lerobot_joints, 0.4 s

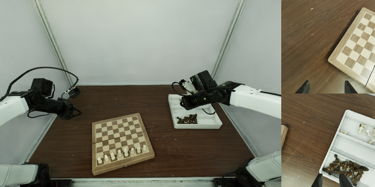R joints 32 77 62 -34 6 7, 323 -217 183, 59 25 -77, 39 -92 1, 26. L joints 1 67 51 -41 27 34, 292 329 167, 49 -44 -75, -65 -76 2, 49. Camera -177 6 656, 78 0 -63, -1 -100 -1
{"right_j1.pos": 32.3, "right_j2.pos": 77.3, "right_j3.pos": 61.5, "right_j4.pos": -34.4, "right_j5.pos": 5.5, "right_j6.pos": 6.7, "right_grip.pos": 28, "left_j1.pos": 1.1, "left_j2.pos": 66.8, "left_j3.pos": 51.0, "left_j4.pos": -41.3, "left_j5.pos": 26.8, "left_j6.pos": 33.6, "left_grip.pos": 52}

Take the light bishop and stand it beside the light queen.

{"right_j1.pos": 32.3, "right_j2.pos": 77.3, "right_j3.pos": 61.6, "right_j4.pos": -34.4, "right_j5.pos": 5.5, "right_j6.pos": 6.7, "right_grip.pos": 27, "left_j1.pos": 4.5, "left_j2.pos": 67.9, "left_j3.pos": 49.9, "left_j4.pos": -35.8, "left_j5.pos": 31.9, "left_j6.pos": 35.2, "left_grip.pos": 53}
